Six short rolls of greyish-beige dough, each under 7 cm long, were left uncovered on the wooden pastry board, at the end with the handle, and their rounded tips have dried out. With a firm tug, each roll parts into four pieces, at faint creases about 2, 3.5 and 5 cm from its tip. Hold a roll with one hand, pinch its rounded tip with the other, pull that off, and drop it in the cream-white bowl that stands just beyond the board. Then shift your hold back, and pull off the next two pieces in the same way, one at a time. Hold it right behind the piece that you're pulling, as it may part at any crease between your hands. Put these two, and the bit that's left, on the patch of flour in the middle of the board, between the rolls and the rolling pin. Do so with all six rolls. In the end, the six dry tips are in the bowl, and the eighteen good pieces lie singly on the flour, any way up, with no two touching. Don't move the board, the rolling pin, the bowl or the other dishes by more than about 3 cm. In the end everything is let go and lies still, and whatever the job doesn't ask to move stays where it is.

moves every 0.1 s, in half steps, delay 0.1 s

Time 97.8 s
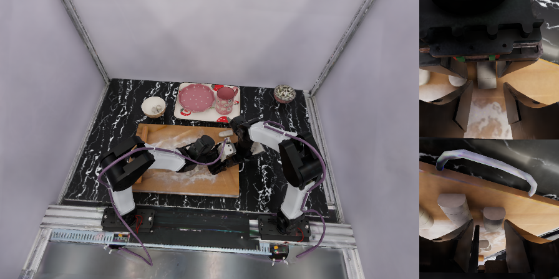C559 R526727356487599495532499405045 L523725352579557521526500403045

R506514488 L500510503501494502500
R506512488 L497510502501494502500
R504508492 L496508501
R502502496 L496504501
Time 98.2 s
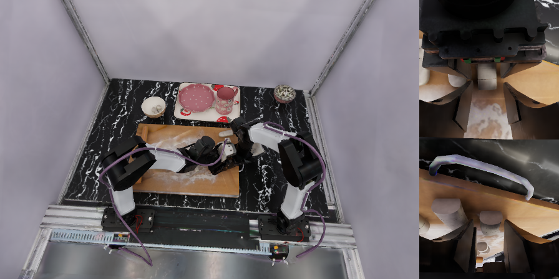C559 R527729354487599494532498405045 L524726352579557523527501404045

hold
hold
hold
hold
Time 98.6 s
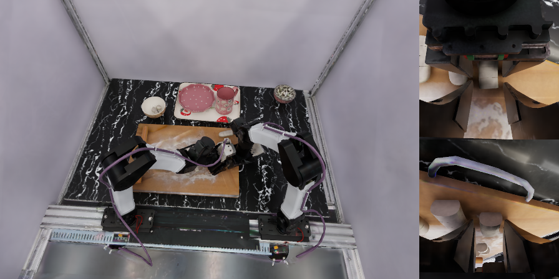C559 R527729354487599494532499405045 L523726352578557524529501404045

hold
R502498499500500500460 L502500499500500500460
R502498499500500500460 L502500499500500500460
R502498499498500501468 L500500500500500500469
R500498500500500500482 L500500497499502498484
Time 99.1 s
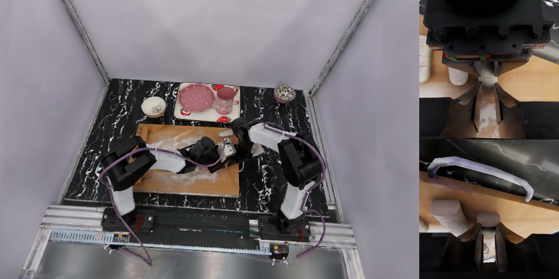C559 R527729354487599494532498405018 L523726353578557525529501404018

R500498500500500500482 L500500497499502498484
R500498500500500500482 L500500497497502500484
R510488503 L478480491
R519474506 L458460484
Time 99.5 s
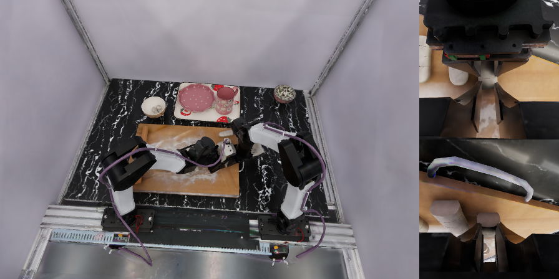C559 R527729354487599494532498405018 L523726353578557525529501404018

R523472508 L433448477
R531472515 L417440469
R525470517506498498490 L415438478
R513472515507496500490 L412456488501508502490
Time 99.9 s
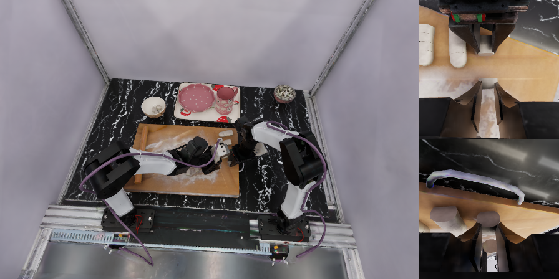C559 R530729354486599490530495405018 L515720348579556524529500404018

R506472515508496501490 L410472496501518504490
R501474514510496500490 L423488524499526506490
R496474515510496500490 L436498542499532506490
R483474510510498500490 L453500557498536504490
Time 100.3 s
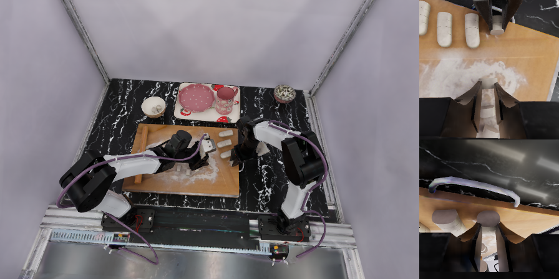C559 R532728354487599490531494405018 L503715351580556522526500403018

R469474505508498501490 L468492568501540502490
R458478501508498501490 L475488568502540499490
R466490498506500501490 L475502558502542499490
R474500499 L478516544499540498490
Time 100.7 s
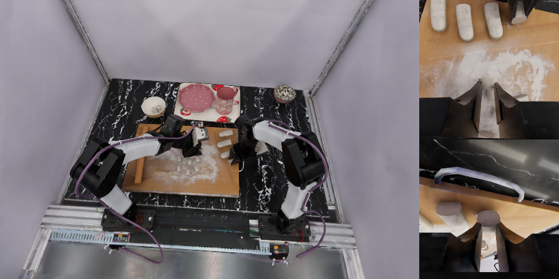C559 R530727354487599492532496405018 L497715364581558512514501401018

R486504505 L478522531498538497490
R489508505 L483518520498532497490
R489510505 L489514505499524496490
R491510504 L496510498498516494490
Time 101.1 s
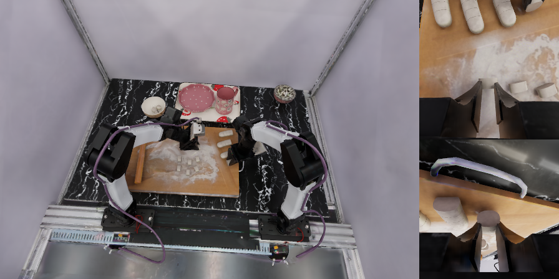C559 R528727354487599493532497405018 L494721371581559501501500400018

R493512500 L498510491498512494490
R493514498 L498510494496508495490
R495516496 L498510497496506495490
R494516495 L498512497498504494490
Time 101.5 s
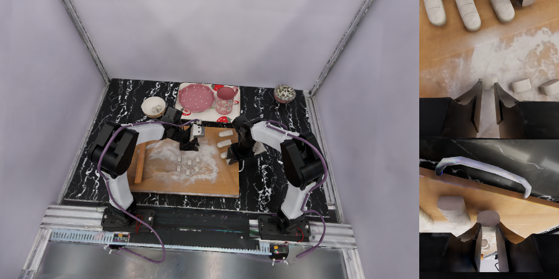C559 R528727355486599494532499405018 L494724371581559497497500400018

R494516495 L498512497498504494490
R495516496 L496514495498504494490
R495516494 L496508495496504495490
R495516494 L496504495496504495490
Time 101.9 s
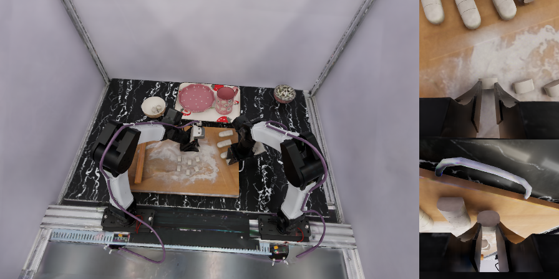C559 R528727355486599494531499405018 L494726371581559497496501400018

R495514494 L496500495496504495490
R495510496 L496498495496504495490
R499508498 L495498494496504495490
R502506499 L495498494496504495490
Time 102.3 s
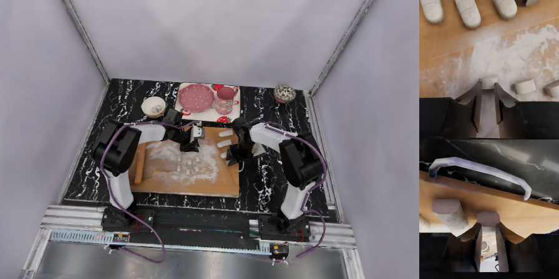C559 R527729354486599494531498405018 L494726371581559497496501400018

L494498495496502495490
L494500495
L495502494
L498502494
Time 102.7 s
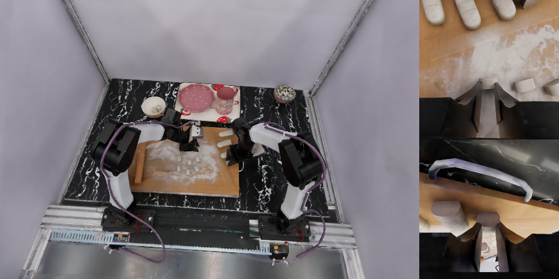C559 R527729355487599494531498405018 L494726371582557496495501400018

L498502494
L499502496
L499502496
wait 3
R500500500500500500527 L500500500501500502523
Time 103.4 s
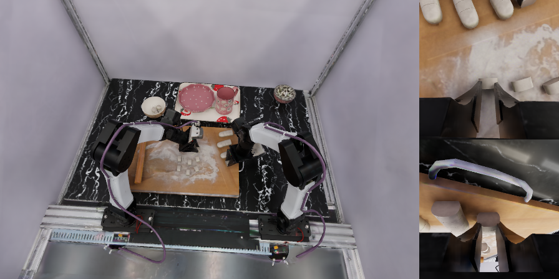C559 R527729355487599494531498405018 L494726371582556496495500400018

R500500500500498500527 L500500500501500502523
R500500500500500500525 L500500500501500502521
hold
hold
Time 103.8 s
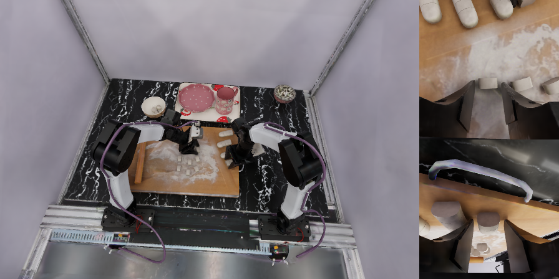C559 R527729355487599494531498405044 L494726371582557495495499400039

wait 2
R516488505500498500500 L500470503
R531476512500496500500 L500440503501496502500
R530476510 L519426489503488500500
R522476509 L542412479506480498500
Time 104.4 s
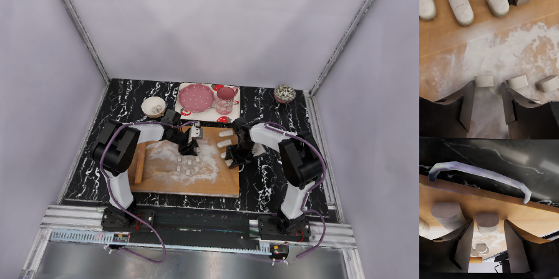C559 R529729354487599493532497405044 L493725369581558494495496400039

R509476508 L552422476508478497500
R500476510504496502500 L560452463504476499506
R498476511505496504500 L561478465502470499506
R499476513505498504500 L566490464504466499500
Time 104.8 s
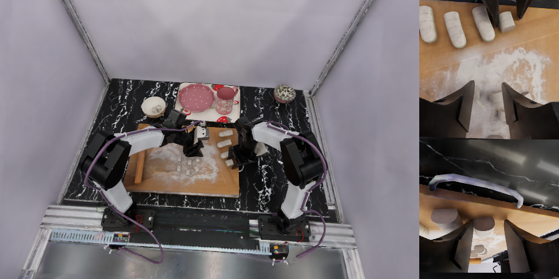C559 R531729354488599491533496406044 L500716362582558499501498400043

R498478511505498504500 L572484467508466497500
R500482507 L578472478510464493500
R501486504 L581464485513462491500
R500490503 L588470508512460489500
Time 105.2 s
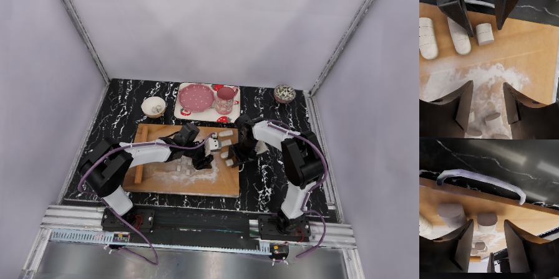C559 R531727355487599493534497406044 L510719350579562505510496401045

R498496501 L592476527512460489500
L590478545512460489500
L576480553510466490500
L561484549511476487500
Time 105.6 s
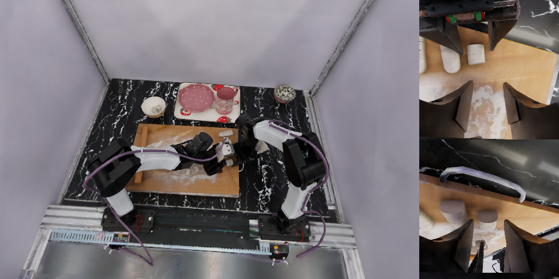C559 R531726356487599494534498406044 L520721348576563515522497402045

L544490542511482485500
L537494537511488485500
R498506501 L533496531511490487500
R498510501 L529494526511492487500
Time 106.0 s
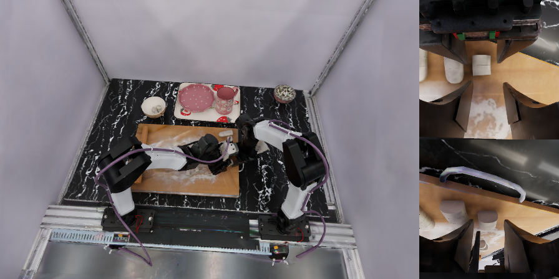C559 R531726356487599494534498406044 L524724351575563520528498404045

R500514500 L527494523511494487500
R498516501 L524496519509494488500
R500520500 L520500517509494488500
R500524497 L516504515508494491500
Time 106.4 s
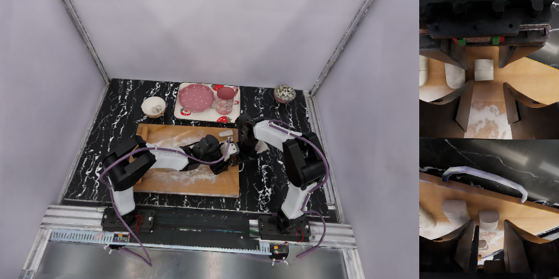C559 R531726356487599495534499406044 L525726352576561522529499404045

R502526496 L515504514508494491500
R504526492 L518496514508496491500
R504526489 L517494513507496492500
R504524489495500496500 L514494512505496494500
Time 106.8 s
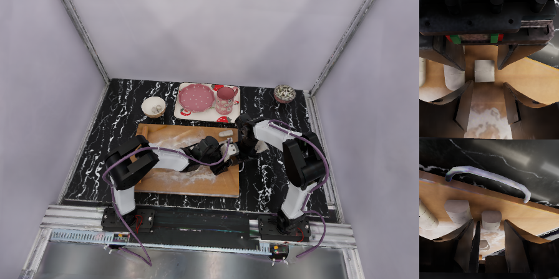C559 R531727357486599496534501406044 L525727352577560523529499404045

R504524489495500496500 L513494511505496494500
R504522489495500496500 L513494511505496494500
R504522489495500496500 L513494511505496494500
R503518490 L510494510504496495500
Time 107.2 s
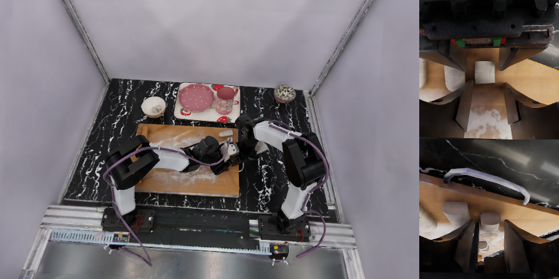C559 R531727356486599495534500406044 L526727353577559523529500404045

R501512494 L508494507502496496500
R499506498 L504494505
L504494502
L503496500
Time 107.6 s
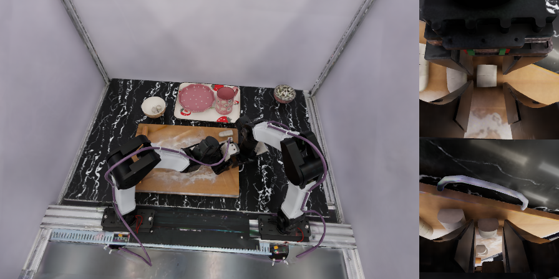C559 R531729356487599494534499406044 L527727354578558525531500405045

hold
hold
hold
R501498502500502500460 L500498500500500500460
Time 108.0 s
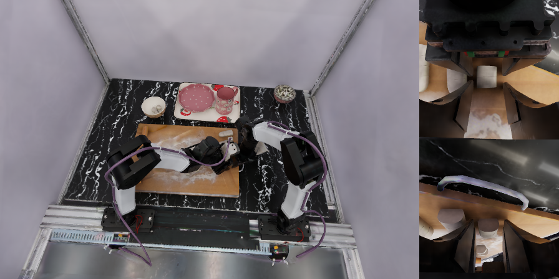C559 R531729356487599494534499406044 L527727354578558526531500405045

R501498502500502500460 L500498500500500500460
R501498502500502500468 L500498500500500500468
R498498501500500500482 L500498500500502500484
R498498501501500502482 L500498500500502500484
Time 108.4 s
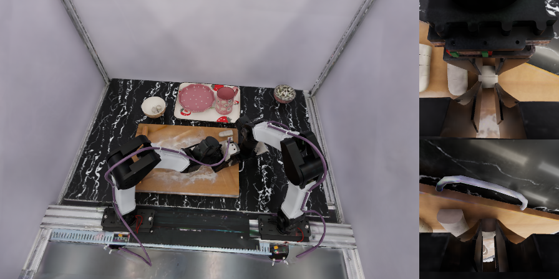C559 R531729356487599493534498406018 L527727354577558526531500405018

R498498501501500502482 L500498500500502500484
R509486506 L480478493
R518474507 L459458485
R522472509 L433448477
R533472515 L417440469
R553482525508502487490 L409442470
R559486523507504482490 L402456475498508501490
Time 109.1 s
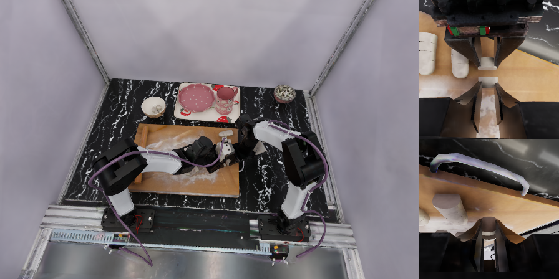C559 R530726355481598491534498406018 L519720350578557527532501405018

R530472510506498491490 L402476485500516503490
R510462503505494496490 L401500486498520507490
R497452502504494499490 L401510493496524508490
R490444500504494499490 L404508498496528505490
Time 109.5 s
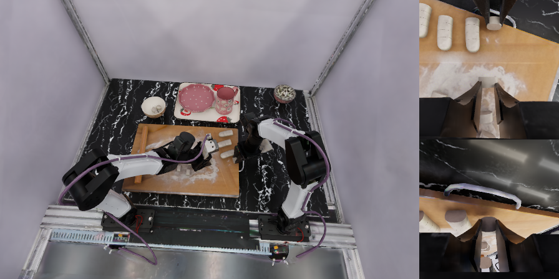C559 R536726357486599492531496405018 L505714350579556525529501404018

R485440496506494501490 L410506502498528504490
R468450487506494501490 L408506500497530502490
R452460478504494499490 L409508495497534502490
R442470475504496499490 L412506492496534501490
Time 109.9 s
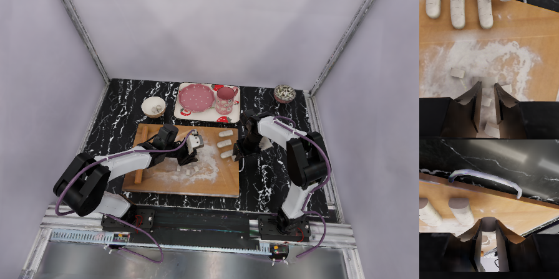C559 R533722357487599492532497405018 L491715355580557519523501403018

R439474478 L415498496497534500490
R441476481506500501490 L421490501499536496490
R442476485 L424490501499536496490
R430476482506500501490 L428510493495536496490
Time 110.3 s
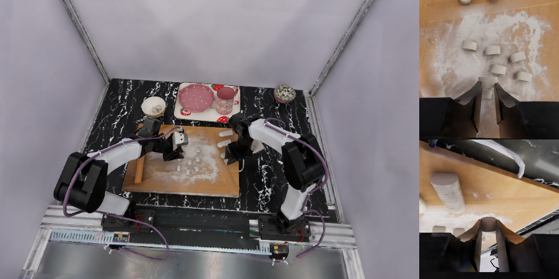C559 R525721352488599491535496406018 L476715359580559513514503401018

R417478479 L435524486494536495490
R412484475504498502490 L441532481492534493490
R417504474 L463518477493526490490
R430518479 L485500476496520491490
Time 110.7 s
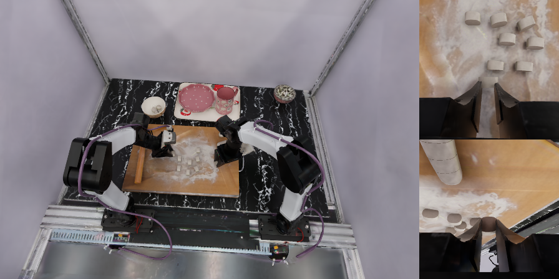C559 R512719348487599493538498407018 L465721362580560502502501400018

R439522485 L503484478497514490490
R447516492 L508480484496508488490
R460514502505502504490 L508492487495504489490
R472514509505502504490 L508502487493504490490
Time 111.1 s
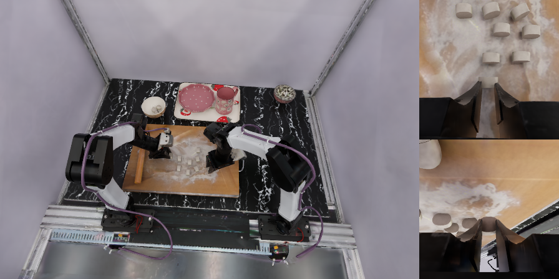C559 R505724344489599491537496407018 L463722360580560498495503400018

R481514511505500504490 L504512489492502493490
R486514508 L502518489492500493490
R491514504 L503518490494500495490
R494518499 L503518490495500494490
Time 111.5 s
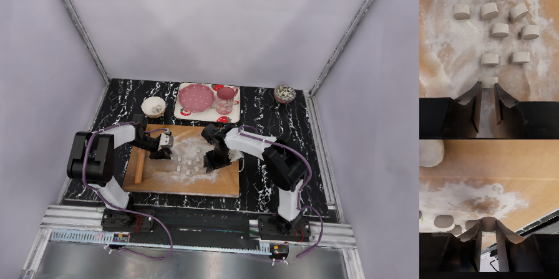C559 R503726345487599492537498407018 L464723360581559496494502400018

R498522497 L502522486494500495490
R501524494 L501524484492500493490
R501518494 L501518484491500494490
R499512496 L501510484492500493490
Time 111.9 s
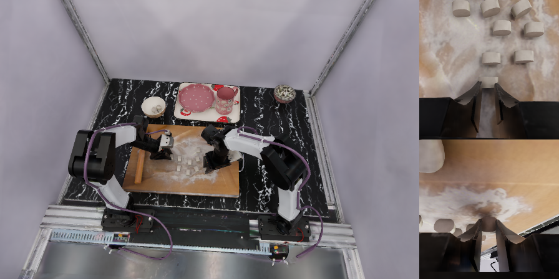C559 R503728345487599493537498407018 L464726361581559496494503400018

R499508496 L501504484494498495490
R501506494 L501502484494498495490
R500506493 L501502484494498495490
R501506492 L499500486492498496490
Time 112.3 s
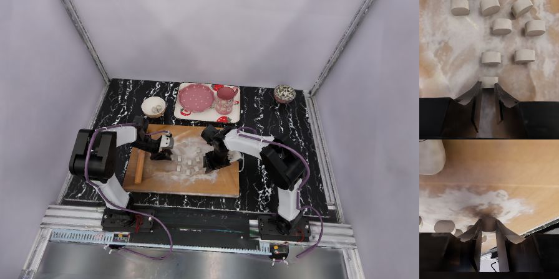C559 R502729345487599493537498407018 L464727361581558496493503400018

R501506492 L501500487492498496490
R501506494 L500500490493498498490
R500502497 L500500490494500499490
L498502491
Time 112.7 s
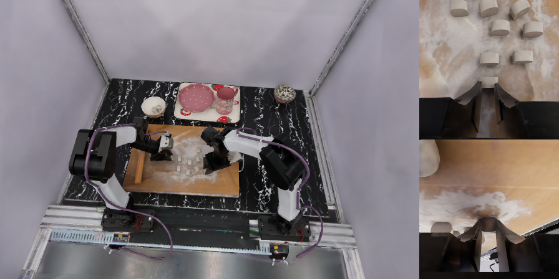C559 R503729345487599493537498407018 L464727360582557496494502400018

L498500494
hold
hold
hold
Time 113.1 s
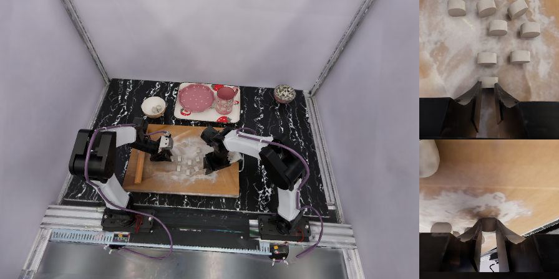C559 R503730345488599493537498407018 L464727359582557495494500400018

hold
hold
hold
R498500501500500500522 L500500503502500499523
R498500501500500500522 L500500503502500499523
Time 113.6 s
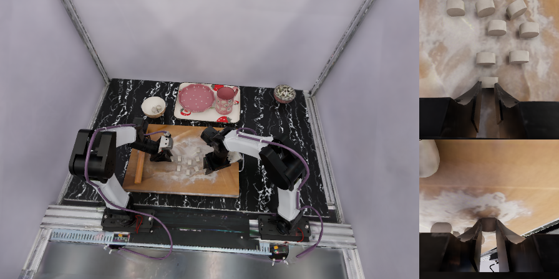C559 R503730345488599493537498407019 L464727359582557495494500400018

R498500501500500500520 L500500503502500499521
hold
hold
hold
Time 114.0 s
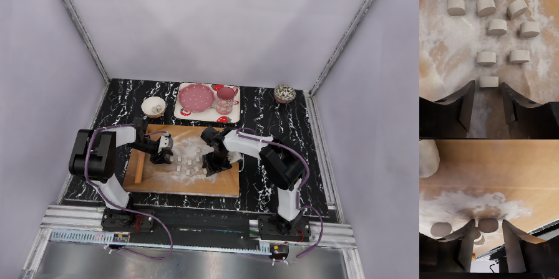C559 R503730345488599493537498407039 L464727359582557495494500400040

hold
R503468498 L500472500
R508440494 L500442500
R520418500501500502505 L511418502500496500500
R529398509504500502506 L523400508504492499500
R548412532505500504505 L552420506503486500506
R566438549 L577450500498482501506
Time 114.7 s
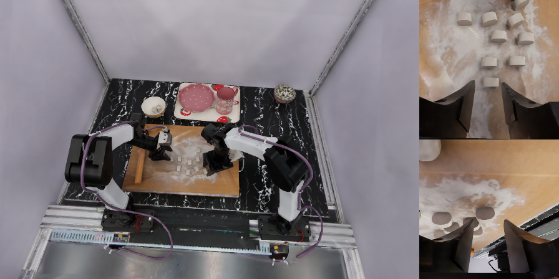C559 R503723344488599492537497407044 L465718359583556498496501400040

R581464562 L593476501496478501500
R583478566 L593496508498470504500
R575480564500492500500 L591498522501464504500
R571484562500490500500 L592490534505462504500
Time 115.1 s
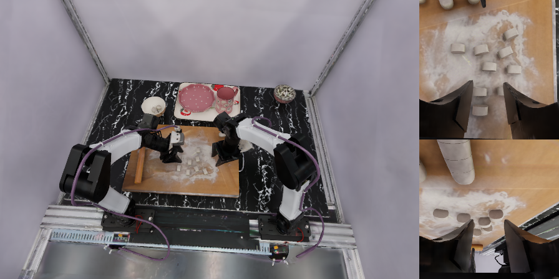C559 R515717355487599495534499406044 L480715355583556498501495400045

R565506554497490500500 L594484540510460503500
R560524545497490500500 L594482543513458501500
R554534540497490500500 L595484542512458499500
R536522528498492501500 L594490540509458498500
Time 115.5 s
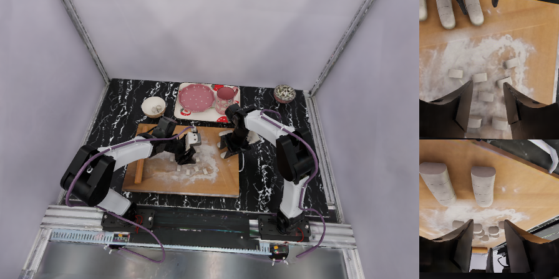C559 R523720363488599493536498407044 L493714355581558506510496401045

R521508522502494503500 L595492542509458498500
R508492514505494504500 L592484544510458497500
R502488513505496504500 L577470550515464494500
R504488512505496504500 L569466556517468490500
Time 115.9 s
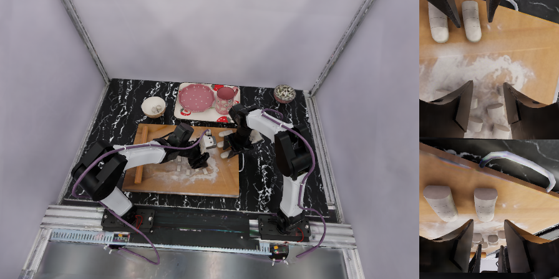C559 R526723364489599491538496407044 L506719354577562514522494403045

R504488512505498504500 L559474556517472490500
R503488510 L556480553516476491500
R503488510 L555480544516480491500
R500490507 L551474542517482490500
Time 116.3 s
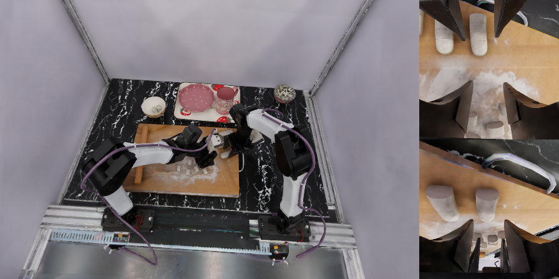C559 R526723365488599492539497408044 L510721356575563519529495404045

R498490504 L548468542519482489500
R498492501 L547468540518484487500
R499494498 L544468540516484488500
R500494500 L544468540516486488500
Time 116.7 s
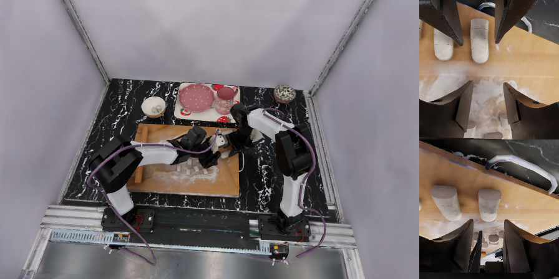C559 R527723366488599493539498408044 L514723358574563522532496405045

R500494500 L544468537516486488500
R500494500 L539464533516488488500
R500496500 L534464532516488488500
L531460532516490488500
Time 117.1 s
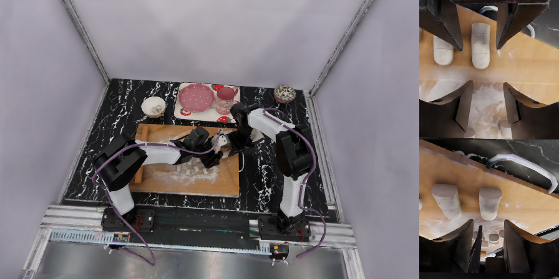C559 R526722366488599493539499408044 L515724358574563523533496406045

L531460532516490488500
L530460530516490488500
L530462530516490488500
L525466527514492489500
